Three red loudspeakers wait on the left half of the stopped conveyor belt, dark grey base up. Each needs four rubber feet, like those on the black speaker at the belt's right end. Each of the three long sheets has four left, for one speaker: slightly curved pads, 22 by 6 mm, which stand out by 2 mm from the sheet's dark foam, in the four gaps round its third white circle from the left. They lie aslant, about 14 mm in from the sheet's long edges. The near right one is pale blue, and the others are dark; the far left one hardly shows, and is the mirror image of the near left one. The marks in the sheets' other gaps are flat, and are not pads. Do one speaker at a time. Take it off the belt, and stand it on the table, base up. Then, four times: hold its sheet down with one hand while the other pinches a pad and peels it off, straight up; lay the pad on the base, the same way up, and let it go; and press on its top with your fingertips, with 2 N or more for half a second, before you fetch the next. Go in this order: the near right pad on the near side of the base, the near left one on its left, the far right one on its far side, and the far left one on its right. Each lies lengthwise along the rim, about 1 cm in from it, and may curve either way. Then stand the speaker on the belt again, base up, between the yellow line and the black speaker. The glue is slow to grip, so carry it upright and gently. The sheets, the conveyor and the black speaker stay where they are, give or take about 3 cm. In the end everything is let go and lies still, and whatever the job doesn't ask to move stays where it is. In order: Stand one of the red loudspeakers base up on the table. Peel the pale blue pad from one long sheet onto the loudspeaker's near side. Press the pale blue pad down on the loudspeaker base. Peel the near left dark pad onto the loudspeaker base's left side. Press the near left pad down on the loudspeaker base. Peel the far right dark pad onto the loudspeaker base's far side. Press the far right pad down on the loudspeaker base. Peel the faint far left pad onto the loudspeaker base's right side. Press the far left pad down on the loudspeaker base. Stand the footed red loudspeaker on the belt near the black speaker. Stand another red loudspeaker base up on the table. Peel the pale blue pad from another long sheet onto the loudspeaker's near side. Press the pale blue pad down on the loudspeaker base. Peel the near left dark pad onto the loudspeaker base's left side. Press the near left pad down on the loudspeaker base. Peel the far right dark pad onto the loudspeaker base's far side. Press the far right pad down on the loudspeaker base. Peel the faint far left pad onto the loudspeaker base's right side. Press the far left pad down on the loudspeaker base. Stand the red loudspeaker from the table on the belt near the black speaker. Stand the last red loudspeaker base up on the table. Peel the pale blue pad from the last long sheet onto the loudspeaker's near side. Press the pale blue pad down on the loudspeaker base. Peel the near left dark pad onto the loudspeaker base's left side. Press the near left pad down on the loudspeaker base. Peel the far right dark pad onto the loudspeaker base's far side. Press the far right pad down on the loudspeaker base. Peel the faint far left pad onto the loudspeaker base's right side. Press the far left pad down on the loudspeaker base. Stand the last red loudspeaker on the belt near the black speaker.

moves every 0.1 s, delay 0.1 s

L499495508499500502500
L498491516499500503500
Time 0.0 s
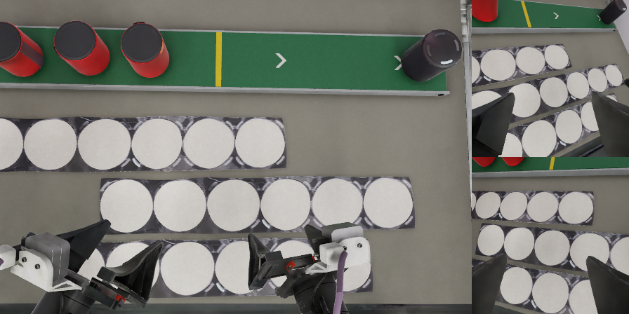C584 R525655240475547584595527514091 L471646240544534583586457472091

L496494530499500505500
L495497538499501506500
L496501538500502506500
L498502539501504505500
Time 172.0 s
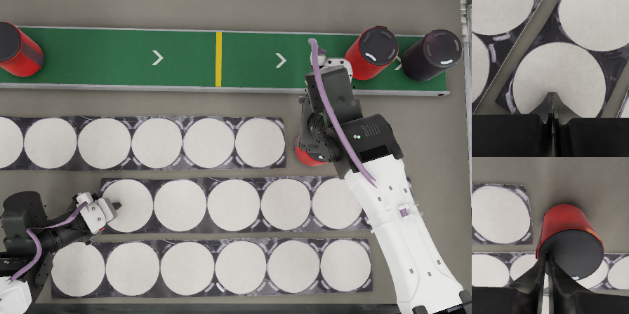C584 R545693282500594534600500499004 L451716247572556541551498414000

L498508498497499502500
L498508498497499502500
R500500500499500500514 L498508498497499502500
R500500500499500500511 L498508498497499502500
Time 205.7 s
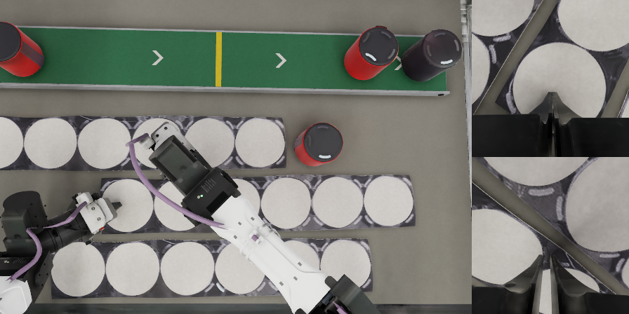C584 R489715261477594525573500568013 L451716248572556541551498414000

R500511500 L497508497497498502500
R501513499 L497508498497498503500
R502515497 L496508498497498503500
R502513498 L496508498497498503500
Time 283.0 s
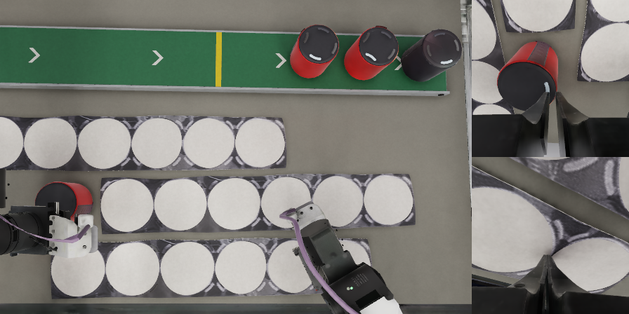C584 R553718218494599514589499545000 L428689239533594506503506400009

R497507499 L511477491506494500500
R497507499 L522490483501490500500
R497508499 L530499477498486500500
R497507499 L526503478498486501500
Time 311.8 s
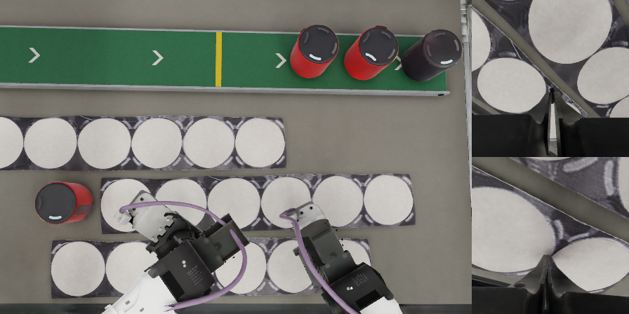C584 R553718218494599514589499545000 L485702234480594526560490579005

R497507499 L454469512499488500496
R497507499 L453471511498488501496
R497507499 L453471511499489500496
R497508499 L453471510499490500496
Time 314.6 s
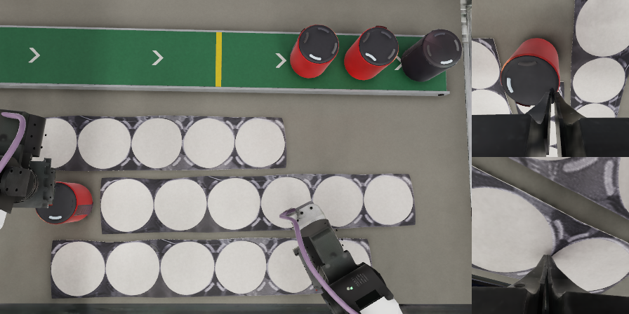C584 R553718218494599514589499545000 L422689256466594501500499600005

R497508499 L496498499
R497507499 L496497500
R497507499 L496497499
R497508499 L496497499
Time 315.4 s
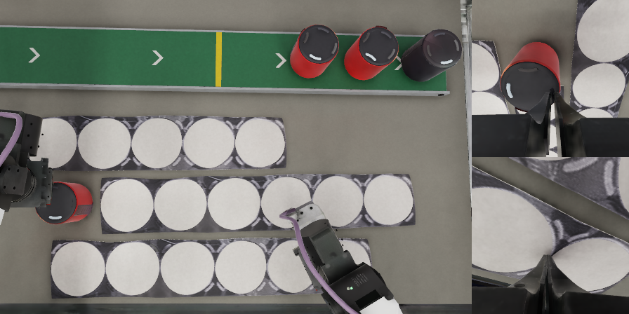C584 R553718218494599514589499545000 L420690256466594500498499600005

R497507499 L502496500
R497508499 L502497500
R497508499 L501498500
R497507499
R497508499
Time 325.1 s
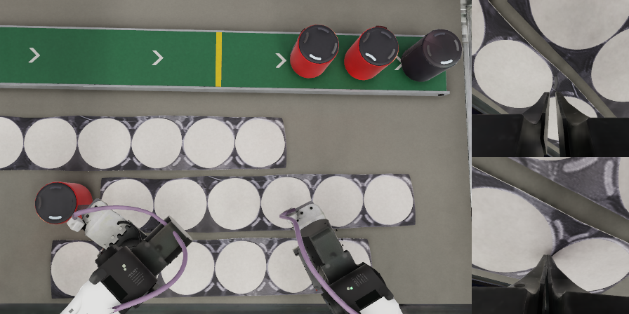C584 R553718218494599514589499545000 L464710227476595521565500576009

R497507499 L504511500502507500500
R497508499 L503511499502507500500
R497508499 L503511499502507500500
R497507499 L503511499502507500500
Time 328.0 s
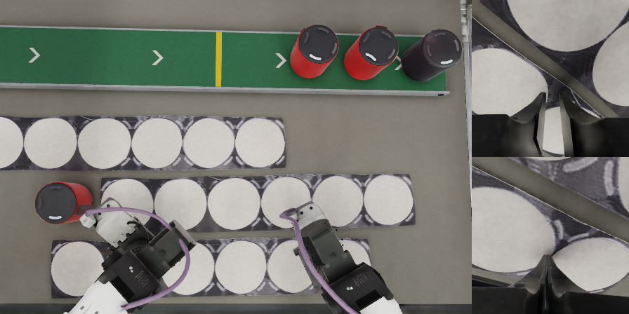C584 R553718218494599514589499545000 L465717227479594526572497570017

R497507499 L500506500
R497507499 L500506500
R497507499 L499506499
R497507499 L499506499
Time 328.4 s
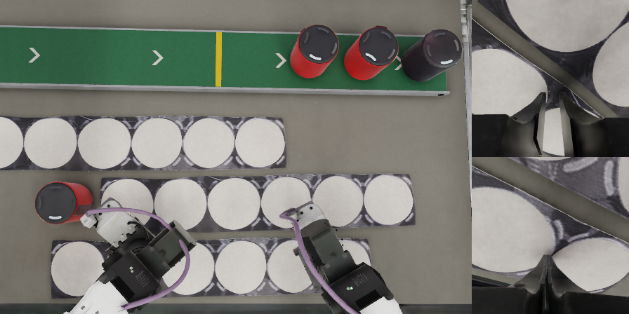C584 R553718218494599514589499545000 L465717227480594526572496570017

R497507499 L499505499
R497507499 L500503500
R497508499
R497507499
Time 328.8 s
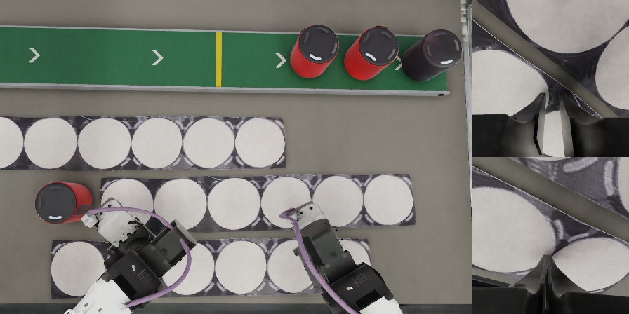C584 R553718218494599514589499545000 L465718227479594525572498570017

R497507499 L500501500499500501482
R497507499 L500501500499499501482
R497508499 L499501499499500501489
R497508499 L500499499
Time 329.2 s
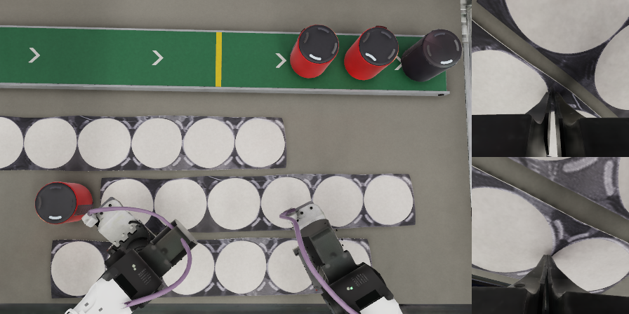C584 R553718218494599515589499545000 L465718227478594525572498570005

R497507499
R497508499
R497507499
R497508499
R497507499 L502491502502500498496
R497507499 L505483504504500495496
R497508499 L507476506506500492496
R497507499 L509468508509499490496
R497507499 L506462510508502491496
R497508498 L502461510506505493496
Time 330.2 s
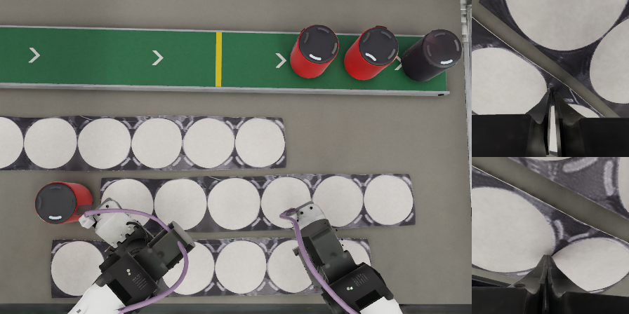C584 R553718218494599515589499545000 L466715228482594529572493570005

R497508499 L488459515502511497496
R497508499 L476456519500517499496
R497508499 L463454525499521501496
R497507499 L458454525498526501496
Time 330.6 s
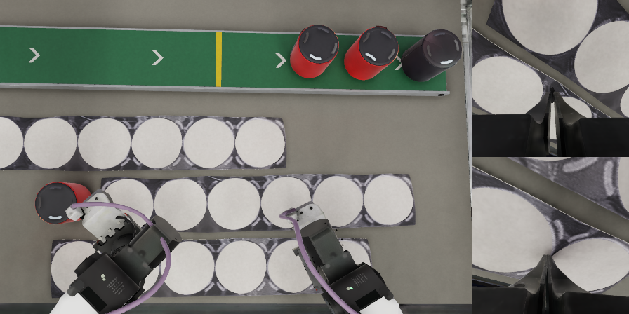C584 R553718218494599515589499545000 L462705233486593533576489564005

R497508499 L461459521497528501496
R497507499 L464464519497529501496
R497508499 L471469515498527500496
R497508499 L473471516499527500496
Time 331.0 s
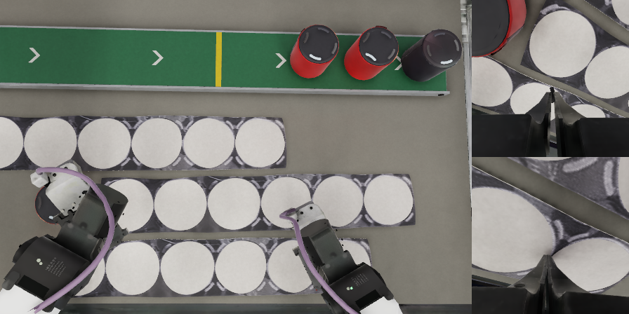C584 R553718218494599515589499545000 L449695241488594532587495549005

R497508499 L473471518500526499496
R497507499 L474472519501524499496
R497507499 L478477518502523499496
R497507499 L483484515501522499496
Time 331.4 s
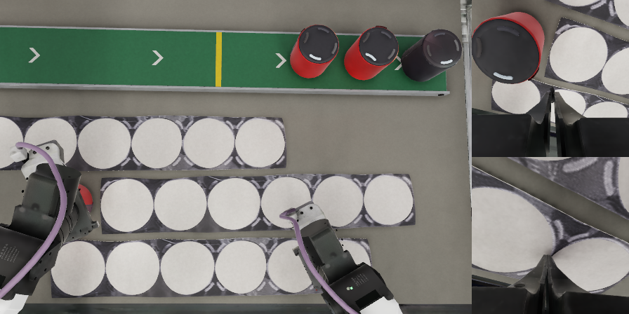C584 R553718218494599515589499545000 L439689246492595531595498532005

R497508498 L487488512501521499496
R498508498 L490488512502518498496
R497507499 L494488511503514497496
R497507499 L497491510503511497496
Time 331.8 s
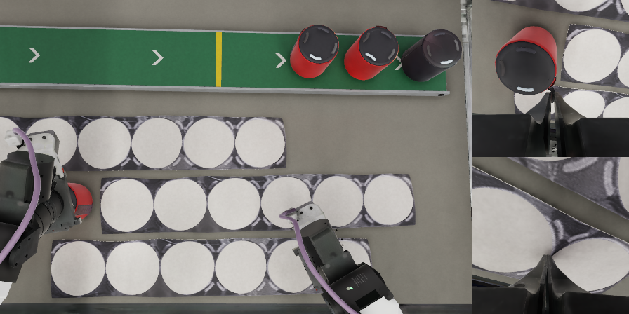C584 R553718218494599515589499545000 L433688248494595530599501516005

R497508498 L499494509503509497496
R497508499 L500497509504509497496
R497507499 L500498509505508497496
R497508498 L499500510505507496496
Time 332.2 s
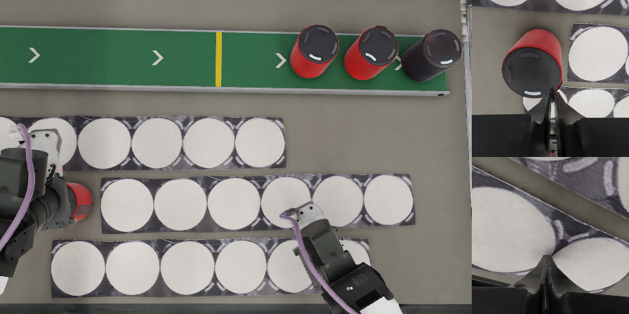C584 R553718218494599515589499545000 L432689249495596528600502508005

R497507499 L500500510505506496496
R497508499 L501500508504504496496
R497507499 L503498508504503496496
R497507499 L503498507504502496496
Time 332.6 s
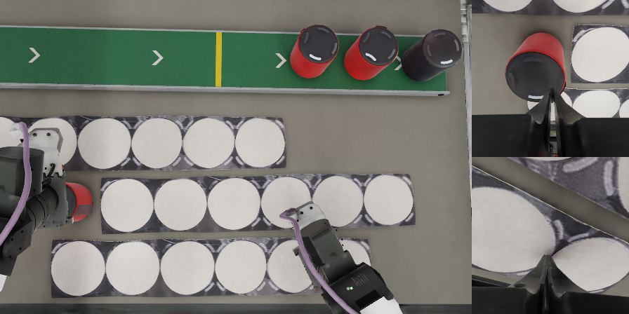C584 R553718218494599515589499545000 L431689250496596529600503504005

R497508499 L504497507504502496496
R497507499 L504497507505502495496
R497508499 L503497506504501496496
R497507499 L502497504503501497496
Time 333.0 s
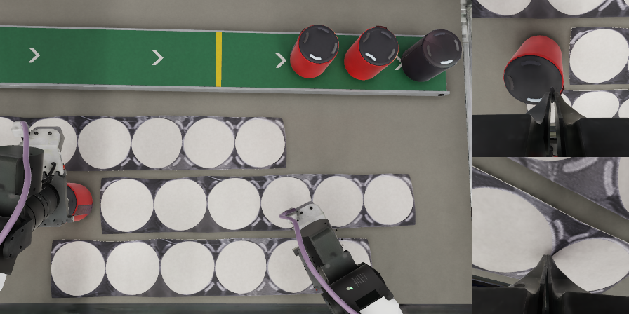C584 R553718218494599515589499545000 L431690251498595530600501503005

R497507499 L501495502503500498496
R497508498 L501496501
R497508498 L500496500
R497507499 L499498499
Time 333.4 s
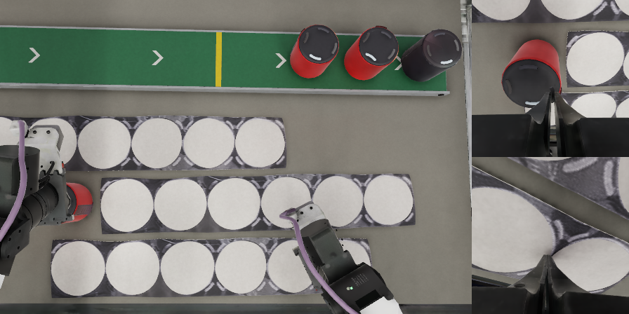C584 R553718218494599515589499545000 L432689252501595532600498502005

R497507499
R497508499
R497507499
R497508499
R497508499
R497508499 L500504501
R497508499 L500507503501500500496
R497508498 L501509504
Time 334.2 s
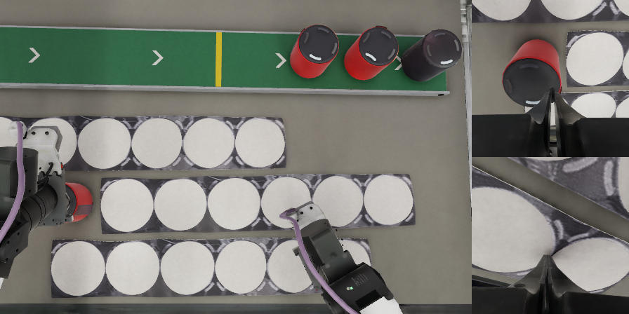C584 R553718218494599515589499545000 L432689251501594533600498502005

R497507499 L501510504
R497507499 L500509503
R497508499 L500507502
R497507499 L500505502
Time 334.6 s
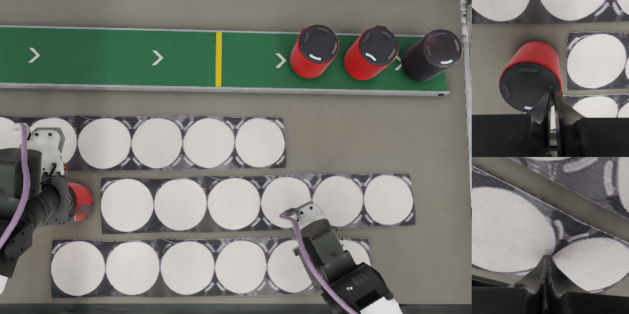C584 R553718218494599515589499545000 L432692251501594533600498503005

R498508498 L500503502500500500496
R497507499 L500503502
R497508499 L500504501
R497507499 L500504500
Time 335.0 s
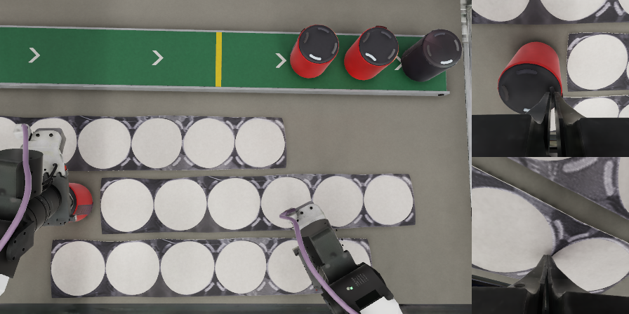C584 R553718218494599515589499545000 L432693251501594533600498503005

R497507499 L500503500
R498508499 L500502501
R497508499 L500501501
R497508499 L500501501
R497507499
R497507499
R497507499
R497507499
R499497499 L501501500499500501514
R500488500 L501501500499500501511
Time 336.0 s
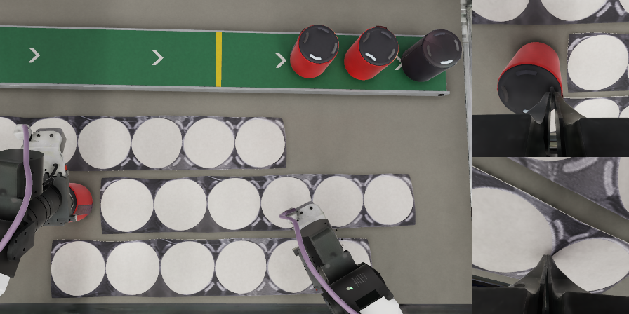C584 R553718218494599515589499545000 L432694251501594533600498503005

R500486500 L500501500499500500509
R500479500 L501495501502500500500
R500474500 L501488501505500499500
R501475498 L501487501505500500500
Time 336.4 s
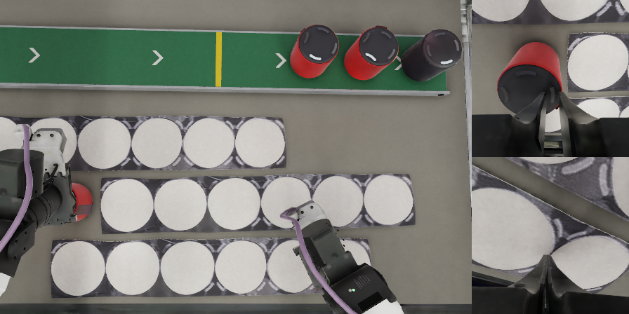C584 R553716219493598516589499545000 L432694251501594533600498503015

R502479496 L502487501505500500500
R503483494 L502489501504500500500
R503487493 L502492501503500500500
R502489494 L505494501
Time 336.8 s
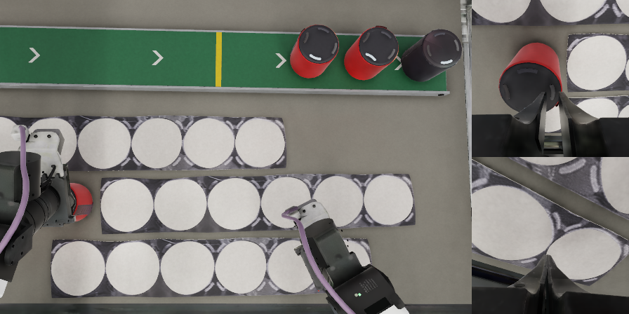C584 R552711219493598516589499545000 L432692251501594535600498503015

R501491495 L507495501502500500500
R501492497 L507495501
R501493498 L506495501
R501493498 L504495501
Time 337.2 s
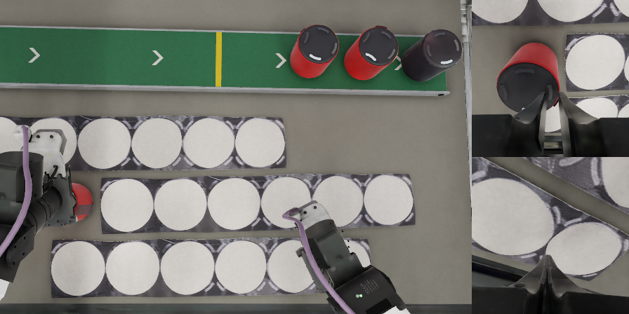C584 R553710219494599515589499545000 L433692251501594535600498502015

R500493499 L502495501
R500494499 L502495501
R500496499 L502495501
R500499498 L501495502
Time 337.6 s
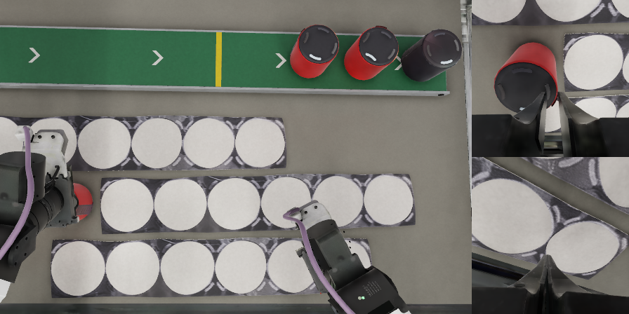C584 R553709219493598516589499545000 L433692251502594535600498502015

R500500498 L500495502
L499496502
L499497501
L500498501
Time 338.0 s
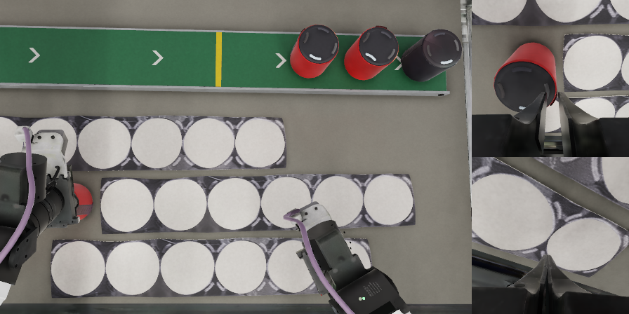C584 R553708218493599515589499545000 L433692251501593536600498503015

L500498501
hold
hold
hold
L500502501499500500492
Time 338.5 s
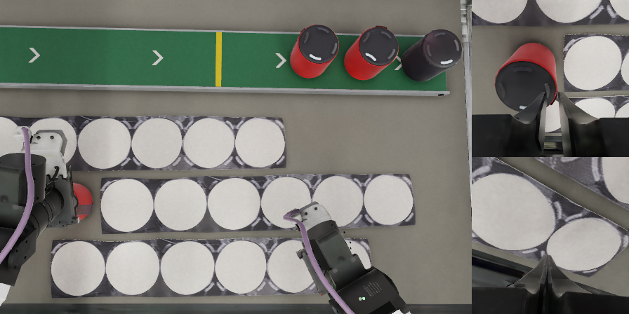C584 R553708218493599514589499546000 L433691251501593536600498503015

L500506501497500500492
L500508500496500500500
L500512499495500500500
L500515498494500501500
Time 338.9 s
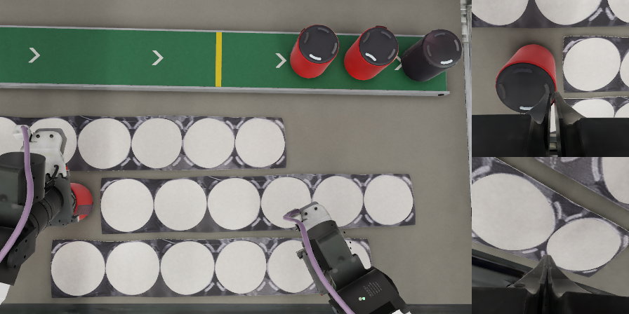C584 R553708218493599514589499546000 L433691252501593537600498503005

L500516498493500501500
L500514498494500500500
L500511498496500500500
L500507498497500500500
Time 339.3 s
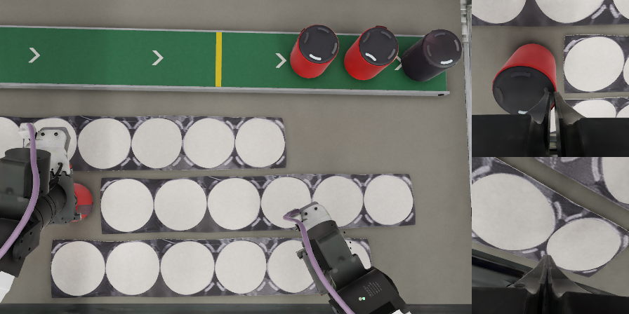C584 R553708218493599514589499546000 L433693252500594533600499503005

L500506498
L500506498
L499506498
L500506498
L500506498
L500505498
L500505498
R496491501502499501540 L500505498
R491482502504499502540 L500505497
R479476505506498504540 L500505497
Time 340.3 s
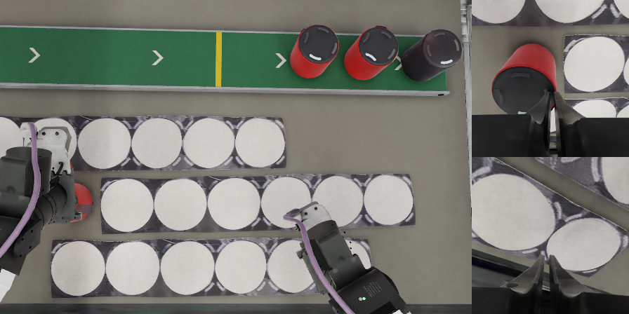C584 R552708218493599516589499546022 L433694252500594533600499503005

R469475505507498504540 L500505497
R469481502505499503540 L500505497
R467487502504501502536 L500497498501500499500
R466491504504502501514 L500488498505500499500
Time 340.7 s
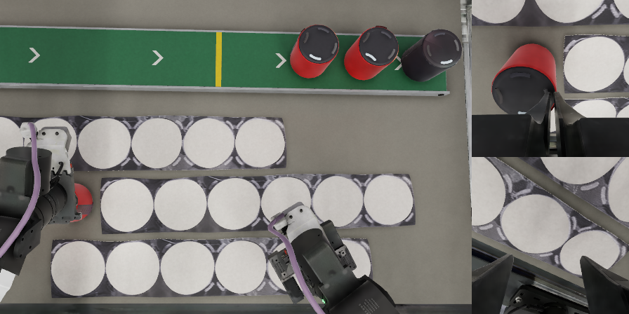C584 R542699221484596524586501552080 L433694252500594533600499503005

R462493506505502501507 L500480498508500498500
R472496506505503501500 L500481498508500498500
R470495510506504503500 L500478498508500498500
R467495512508504504500 L500480497508501498500
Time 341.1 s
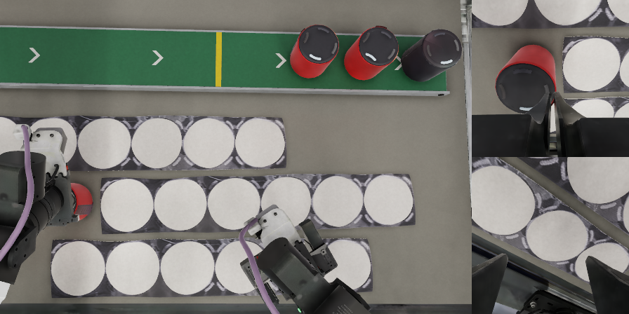C584 R532696221482595526584501554090 L433690252501593538600498503005

R457493514509503504500 L500479497508501498500
R451493515510502505500 L496478500508501499500
R450494516510502506500 L492479504506501499500
R451494517511502507500 L489482507505501500500
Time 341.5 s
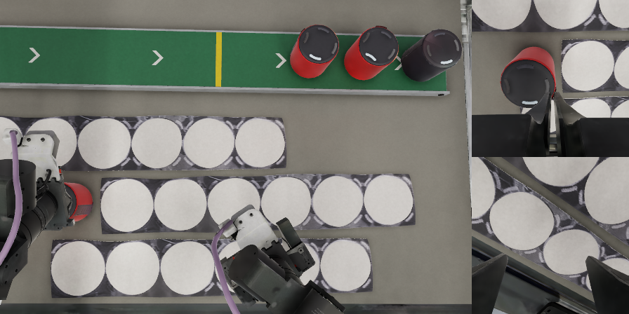C584 R520694224478592532583501556090 L433685252502590543600496503005

R466496514508503505500 L489485506504502500500
R465496514509503505500 L483490511503503500500
R461496515509503505500 L477493516503504500500
R453496515510502506500 L470492523505504500500
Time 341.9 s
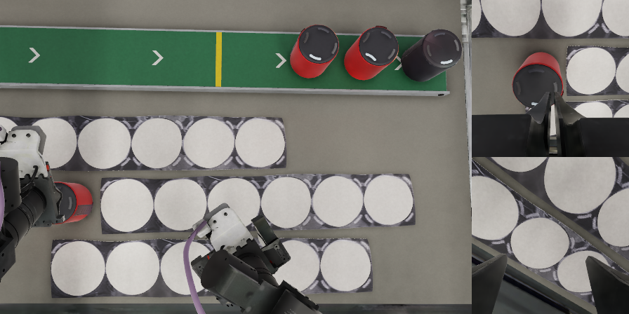C584 R509693226473589537582500558090 L429682255501589546600496504005

R463497513508502505500 L479493519505505500500
R464496513508502506500 L479493523506507500500
R462495514509502507500 L476493527508508500500
R453495515510502507500 L468494534509507500500
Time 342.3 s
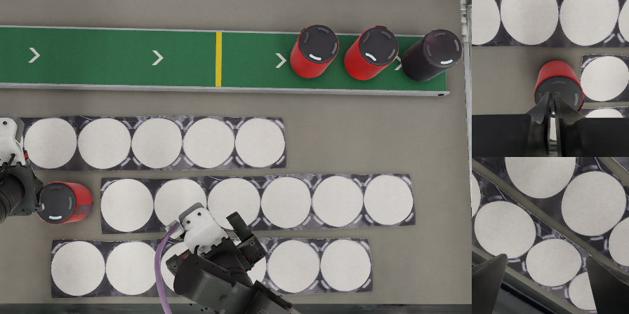C584 R498692229469585542580500559090 L421683260501588547600497504005

R461497512508502506500 L475494528508506501500
R461497512508502506500 L476494529509507501500
R461496513509502507500 L475493531509508501500
R453495515510501508500 L467494535510507501500
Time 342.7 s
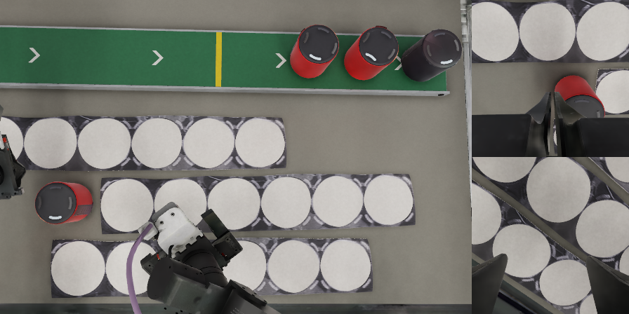C584 R487691231464581546579500561090 L412684267502587549600497502005

R461497512508501507500 L474494529509506501500
R460497512508501507500 L478494527509507501500
R459496513509501507500 L480493526510507500500
R450494514511501508500 L475492530511507501500
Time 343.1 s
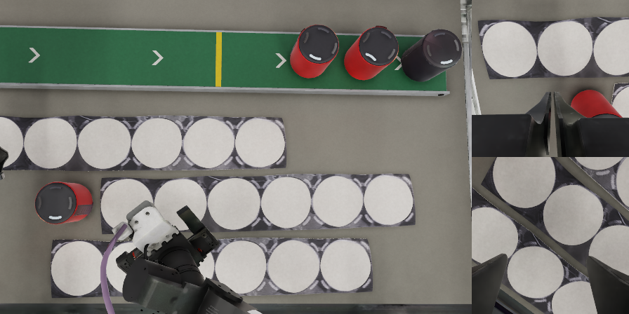C584 R476691234460577550578501562090 L404685273502585552600497501005

R461496510509501507500 L480493523509506501500
R462497510509500506500 L484493521509506501500
R461496512509500507500 L488491520510507501500
R451494515511500508500 L484491521511506501500
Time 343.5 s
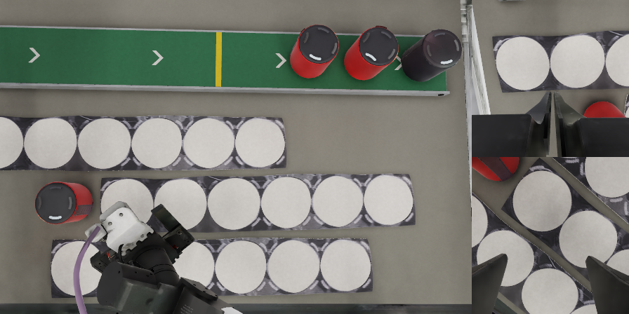C584 R465690236455571553577501564090 L398686279503583555600497498005

R461497511509500506500 L487491518510505501500
R462498509509499506500 L492490514508505501500
R460497510509499506500 L497489511507505501500
R453494513510499508500 L499489509506504501500
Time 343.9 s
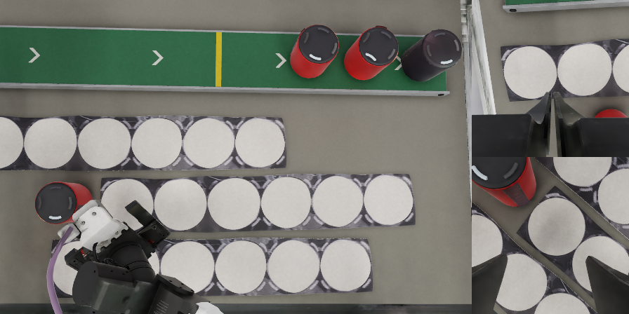C584 R454690239450566556576501565090 L394687281504581559600497497005

R462496510509500507500 L498490508506504500500
R467499507509500506500 L498490507505503500500
R471498507509500506500 L498491506505503500500
R468495508509499508500 L499493504503502501500
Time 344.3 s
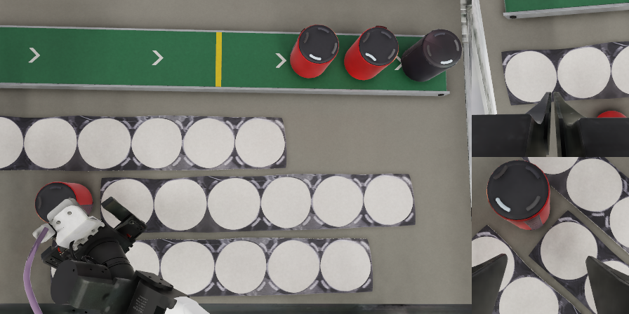C584 R443690241446560559574501567090 L394686283506579561600497495005

R470496507508499508500 L500496502
R478496505507500506500 L500498500
R480496505507500506500 L500498500
R482496504507500506500
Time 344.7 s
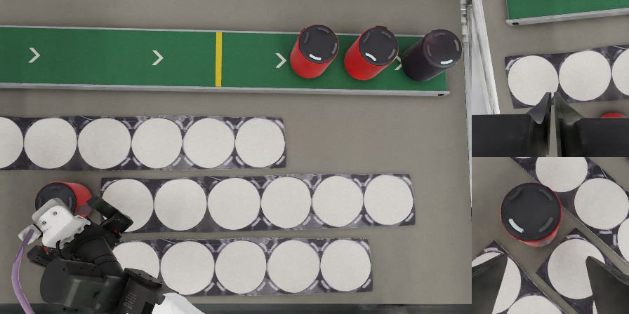C584 R437690243442554561573501569090 L394685284506578562600498493005

R482496503507500506500
R482497503506500506500
R482497503506500506500
R482497503506500507500
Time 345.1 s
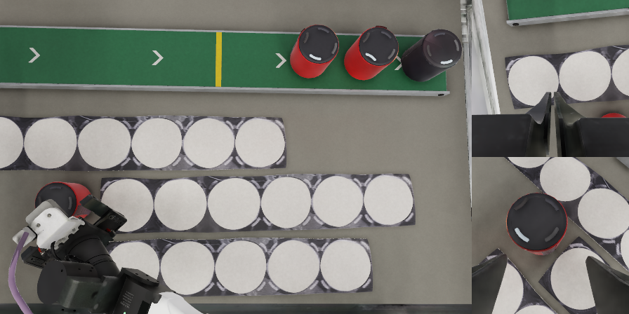C584 R434690244440550562572501570090 L394684284506578562600498493005

R485497502506500506500
R488497501505501505500
R490498500504501504500
R492500500503501503500
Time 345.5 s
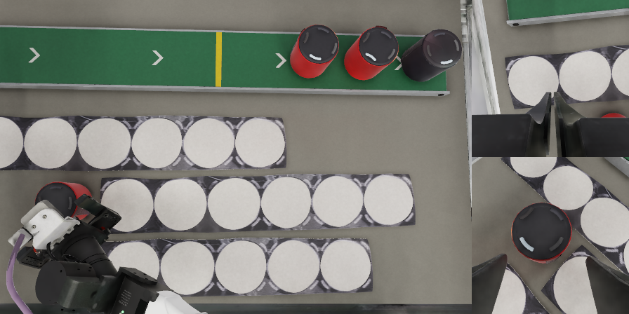C584 R431689244437546563571501570090 L394684284506578563600498493005

R493501500503501502500
R494501500502501502500
R495501500
R496499500
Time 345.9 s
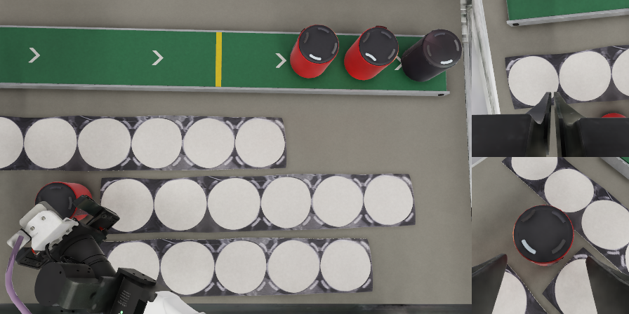C584 R430690244437545563571501570090 L394684284506578563600498493005

R498497501
R499497501
R500498501
hold
